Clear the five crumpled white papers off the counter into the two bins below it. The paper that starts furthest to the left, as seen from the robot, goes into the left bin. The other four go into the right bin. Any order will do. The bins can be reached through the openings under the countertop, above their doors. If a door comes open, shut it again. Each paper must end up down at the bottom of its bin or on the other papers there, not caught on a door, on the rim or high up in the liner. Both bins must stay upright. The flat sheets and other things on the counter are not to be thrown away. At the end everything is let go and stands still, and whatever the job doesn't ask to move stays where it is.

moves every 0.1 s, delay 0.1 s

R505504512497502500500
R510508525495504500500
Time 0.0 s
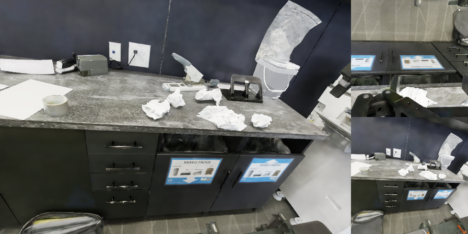C532 R604530343487598514403490479088e595461215

R514513539493508499500
R517516551492511499500
R513522558494516497500
R509526561496520495500
R504531563499524493500
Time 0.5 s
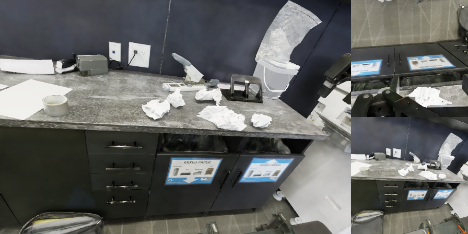C532 R609536354490599510401491491088e594453230

R500533564502527491500
R503536570503529491500
R509539575503530491500
R516542577503530491500
R519544579502529492500
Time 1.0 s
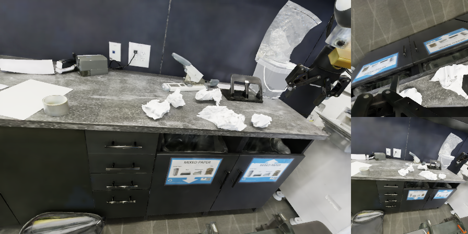C532 R608548374501599514402498521088e591447251

R519544576502527493500
R518543573503524494500
R517539567503521495500
R516536562504519496500
R515531556504516497500
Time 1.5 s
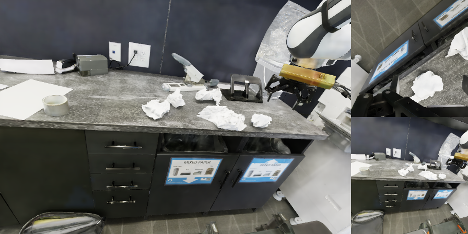C532 R613565400513598515416503554088e589450283

R514528552504514497500
R513525548503512498500
R513522544503511498500
R512520541503510499500
R512519538504510499500
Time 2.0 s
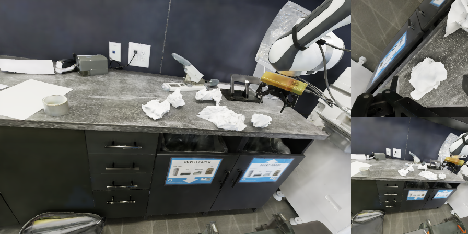C532 R616576414517597515426503567088e588457300

R511518536504509500500
R510517534504508500500
R508512526503506500500
R506507519502504500500
R504502513501503501500
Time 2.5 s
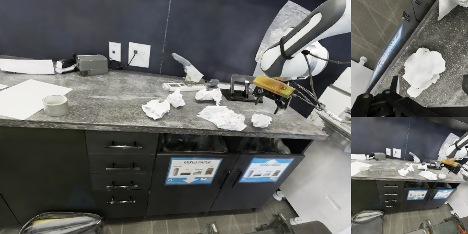C532 R619582423519597516432501573088e588463310

R503498509
R503497507
R502498506
R502499504
R501500502
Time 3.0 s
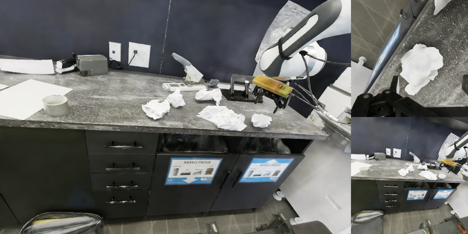C532 R620582426519597517433500574088e589464311

hold
hold
hold
hold
hold
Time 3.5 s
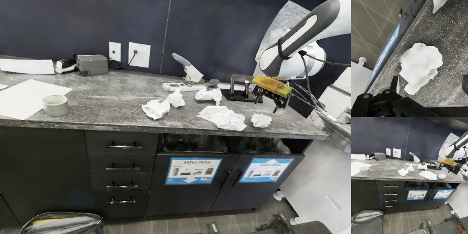C532 R620582426519597517434500575088e589465312

hold
R504511501
R508522503
R510532505
R511537509
R510538511
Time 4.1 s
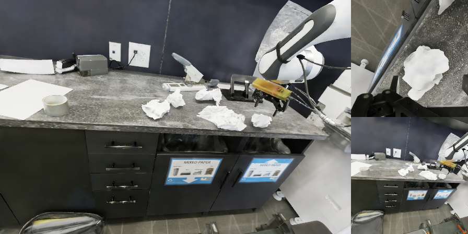C532 R621587425519597515435501576088e589467314

R508537513
R507533513
R506530513
R505525512503499499500
R505521511503499500500
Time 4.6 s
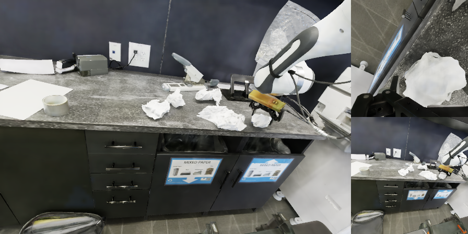C532 R624600427519597514435502576088e590474321

R504517510
R504513509
R502510508
R501507507
R500505506
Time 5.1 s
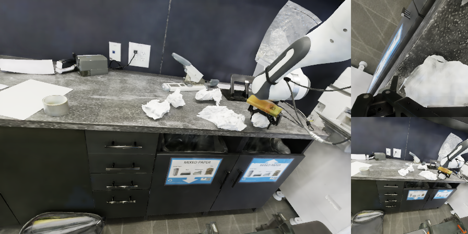C532 R626606429519597515435502576088e591478324

R500503506
R500501505
R499500505
R499500505
R499501504
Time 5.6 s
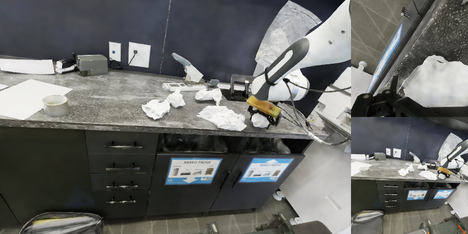C532 R626607429520597515435501576088e591479325

R499501503
R499502501
hold
hold
hold
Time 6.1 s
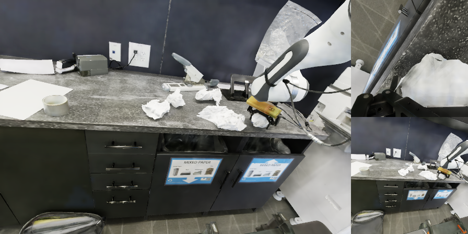C532 R626607430519597517434500575088e591479325

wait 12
R500498500
R500498500
R500498500500500500460
R500498499500500500460
R500499499500500500460
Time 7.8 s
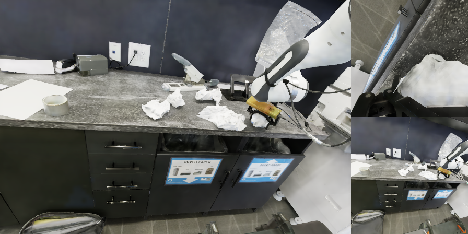C532 R626607430519597517434500575080e591479325

R500499499500500500460
R500501499499500500460
R500501499499500499460
R500501499499500499460
R500501499499500499460
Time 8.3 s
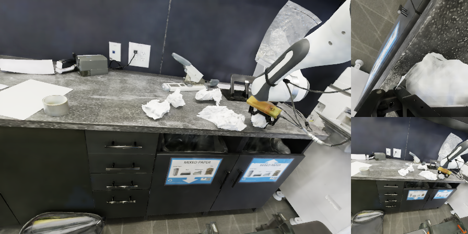C532 R626607430519597517434499575068e591479325

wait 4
R500495499
R500488500
R501480500
R502473501
R503471501
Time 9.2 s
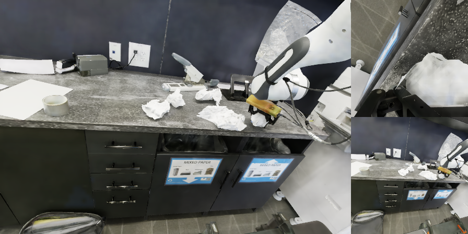C532 R625605430519597516434500575068e590478324

R503471500
R503479500
R503487499
R503494499
R503497499
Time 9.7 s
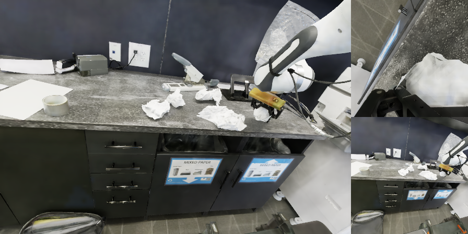C532 R625598430519597516434500576068e590474321

R503497499
R503497500
R502497500
R501497500
R500498500
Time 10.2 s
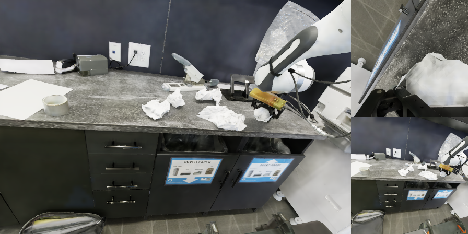C532 R626598430520597516434501575068e590474321

hold
hold
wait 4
R503490491501498502490
R506480481502496504490
R509470470503494506490
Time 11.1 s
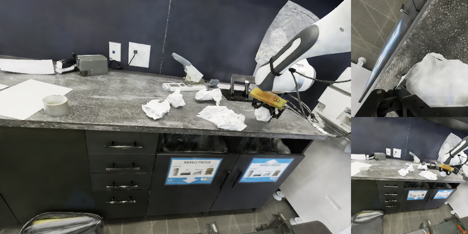C532 R626597430520597516434501575068e590474321

R510463463505493508490
R510461456506492510490
R510460450507490511490
R513464447508489512490
R516467445509488512490
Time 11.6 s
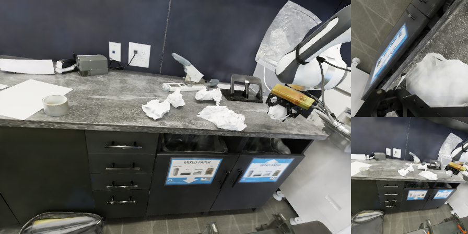C532 R631586418511597520428494569068e595463308

R519476448511489510490
R521484451512489509490
R523496458513490507490
R524505465513491506490
R526516473513492505490
